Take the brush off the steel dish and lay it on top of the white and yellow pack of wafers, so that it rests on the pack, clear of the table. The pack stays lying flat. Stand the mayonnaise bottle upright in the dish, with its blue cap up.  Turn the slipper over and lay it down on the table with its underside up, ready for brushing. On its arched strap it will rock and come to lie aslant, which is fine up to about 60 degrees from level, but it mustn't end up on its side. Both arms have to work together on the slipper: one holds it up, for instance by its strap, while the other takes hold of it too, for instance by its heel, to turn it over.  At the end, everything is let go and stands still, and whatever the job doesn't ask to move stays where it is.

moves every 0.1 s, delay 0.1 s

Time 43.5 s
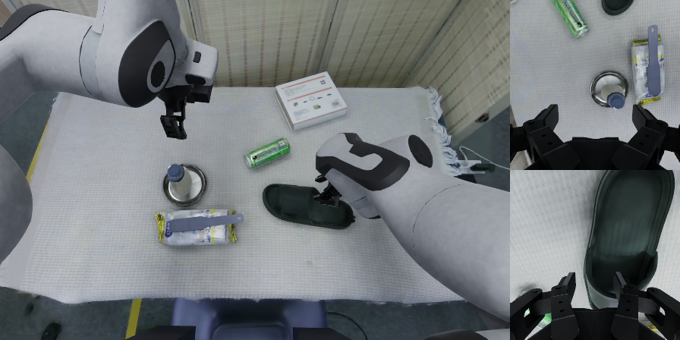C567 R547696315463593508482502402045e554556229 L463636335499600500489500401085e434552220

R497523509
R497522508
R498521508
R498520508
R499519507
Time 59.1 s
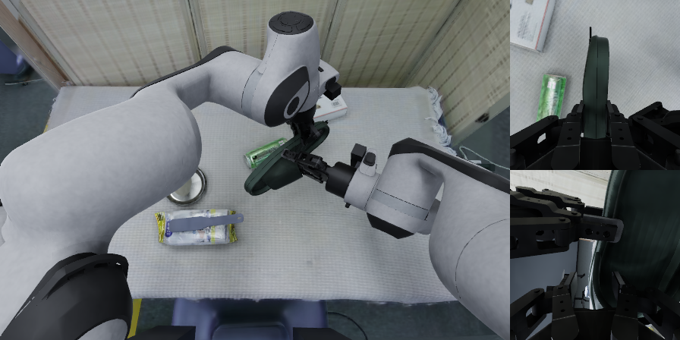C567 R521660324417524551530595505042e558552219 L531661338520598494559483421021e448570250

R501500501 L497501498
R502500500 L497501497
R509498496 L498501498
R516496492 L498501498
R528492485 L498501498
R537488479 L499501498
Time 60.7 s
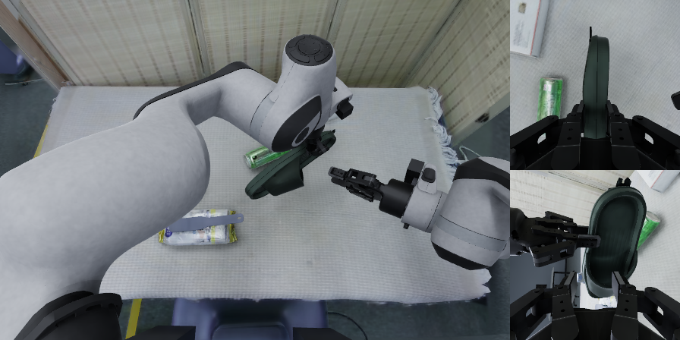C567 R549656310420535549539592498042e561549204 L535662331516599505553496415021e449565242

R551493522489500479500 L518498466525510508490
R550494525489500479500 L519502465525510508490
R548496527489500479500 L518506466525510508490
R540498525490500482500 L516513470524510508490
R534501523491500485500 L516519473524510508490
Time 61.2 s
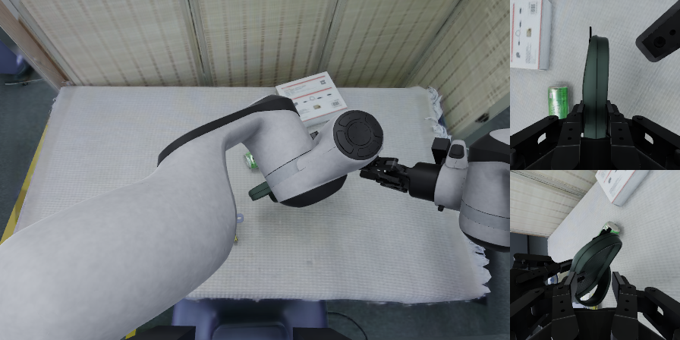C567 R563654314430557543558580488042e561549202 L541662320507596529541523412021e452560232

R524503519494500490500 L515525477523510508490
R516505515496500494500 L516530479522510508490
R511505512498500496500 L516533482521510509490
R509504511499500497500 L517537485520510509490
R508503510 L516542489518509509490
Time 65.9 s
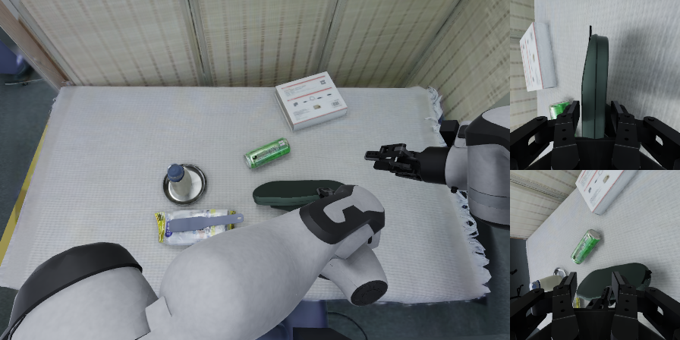C567 R572655319438569538568571482042e561549206 L548693308496569572510572432042e471570234

L500498501500500501519
L500499501500500501511
hold
hold
hold
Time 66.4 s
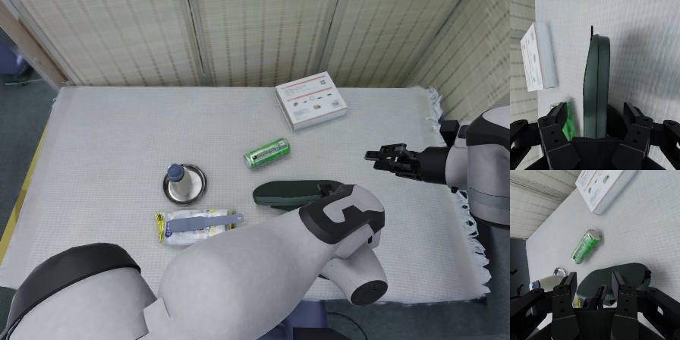C567 R572655319438569538568571482042e561549206 L548692308496569572510572432065e471569233

hold
hold
hold
hold
hold
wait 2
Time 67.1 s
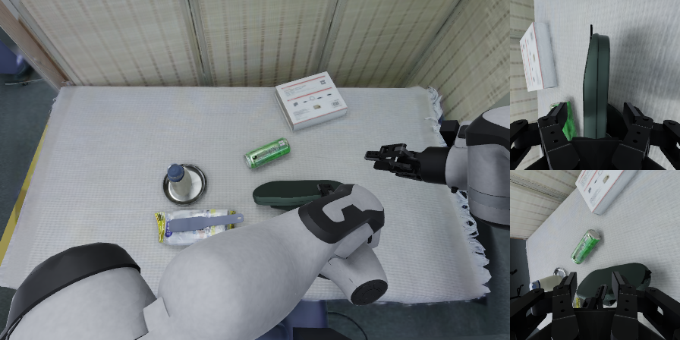C567 R572655319438569538568571482042e561549206 L548692308496569572509572431065e471569233

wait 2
L501498498
L502496496
L502489489
L502482483
L501468476
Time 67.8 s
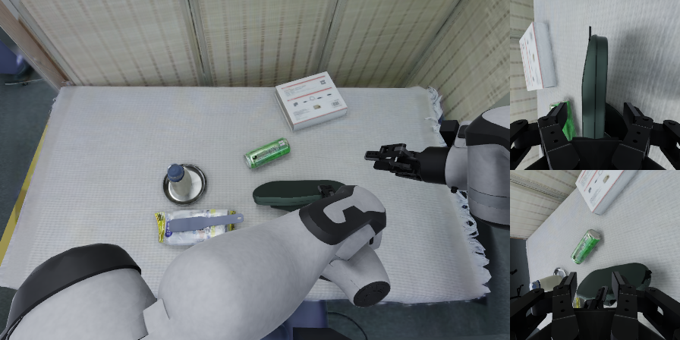C567 R572655319438569538568571482042e561549206 L548692307495569572509572431065e471569233

L498457470
L496447469
L494440470
L493443475
L492449479
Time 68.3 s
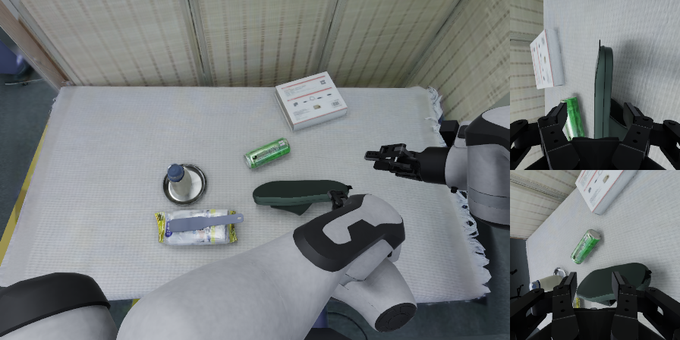C567 R572655319438569538568571482042e561549206 L551676298496570571510571431065e465562225

L491468485
L491484490
L492496494
L494502496
L496503497
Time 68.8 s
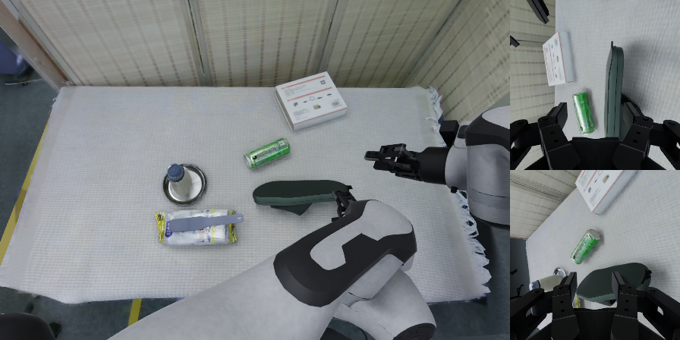C567 R572655319438569538568571482042e561549206 L550666294496569572509572431065e459557218

L497501498
L499499499
L500497499
L500497500
L500498500
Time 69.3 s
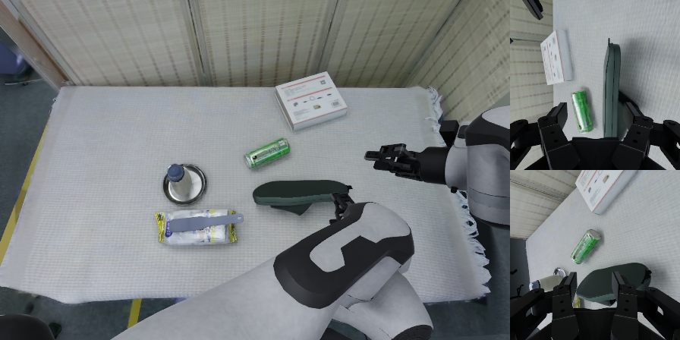C567 R572655319438569538568571482042e561549206 L549666293495569572509572431065e459557218

hold
hold
hold
hold
hold
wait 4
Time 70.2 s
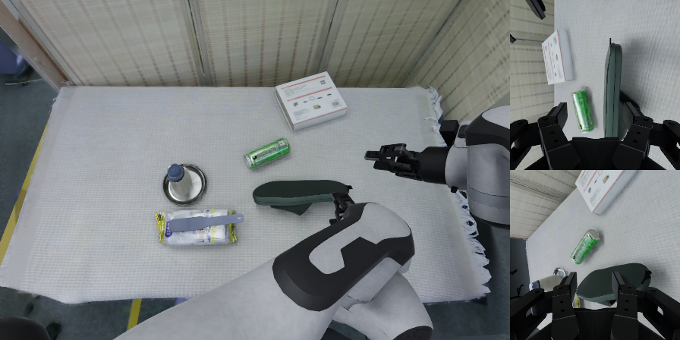C567 R572655319438569538568571482042e561549206 L549666294495569572509572432065e459557218

hold
hold
hold
hold
hold
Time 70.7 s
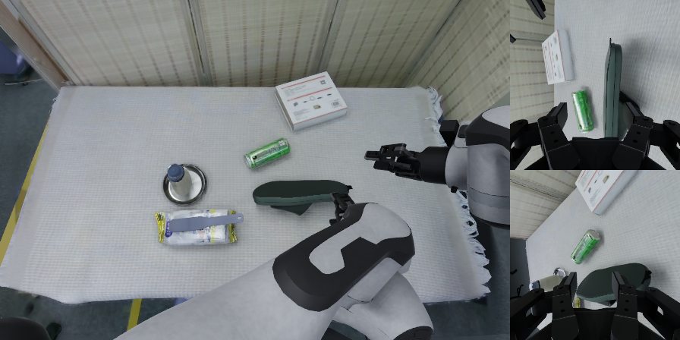C567 R572655319438569538568571482042e561549206 L549666293495569572509572432065e459557218

hold
hold
hold
hold
hold
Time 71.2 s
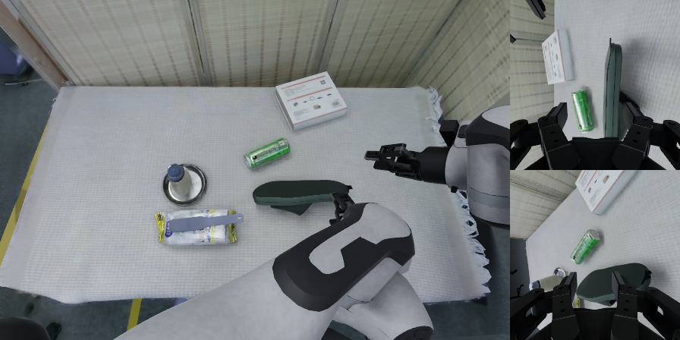C567 R572655319438569538568571482042e561549206 L549666293495569572509572432065e459557218

done
